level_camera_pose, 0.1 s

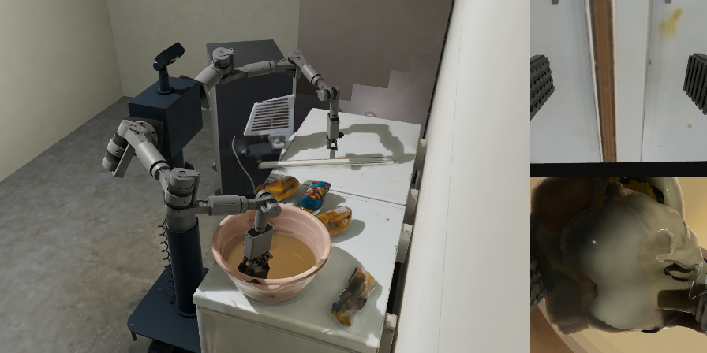R -38 1202 1157, -11 99 -6, 71 12 69, 66. L 318 1210 1970, 1 100 0, 6 0 -100, 79. Camera 1269, 0 56 83, 100 0 0
R490801539489599494571512569066 L580803742501600500506500400079

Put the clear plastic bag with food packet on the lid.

R491800539490599495571511569025 L580803742501600500506500400080
